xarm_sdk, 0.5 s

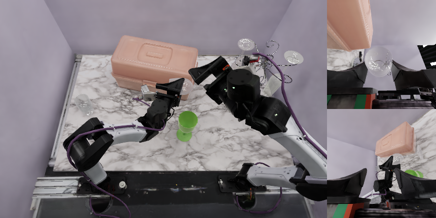R 260 -86 417, 92 27 -29, -5 -64 -77, 91. L 351 -33 253, 95 -30 3, -2 3 100, 69. Camera -164 56 955, 50 -2 -87, -2 -100 2
right.set_servo_cartesian([260.2, -85.5, 416.9, -110.4, -35.0, -61.7])
right.set_gripper_position(844)
left.set_servo_cartesian([351.5, -32.6, 253.2, 88.3, 1.5, 72.7])
left.set_gripper_position(644)

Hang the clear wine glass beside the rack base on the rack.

right.set_servo_cartesian([247.4, -59.4, 432.7, -102.2, -26.3, -63.4])
right.set_gripper_position(850)
left.set_servo_cartesian([308.7, 76.5, 357.6, 79.2, 25.1, 80.4])
left.set_gripper_position(265)
